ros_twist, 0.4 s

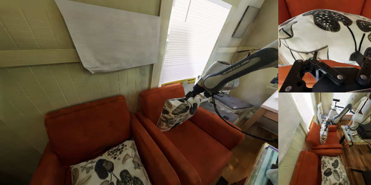R 569 -34 124, 31 -2 -95, 6 100 0, 88. Camera 256 663 548, 73 -45 -52, -50 -86 3

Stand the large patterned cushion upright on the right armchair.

twist: {linear: {x: 0.000, y: 0.001, z: 0.000}, angular: {x: 0.00, y: 0.00, z: 0.00}}
gripper: {position: 0.088}
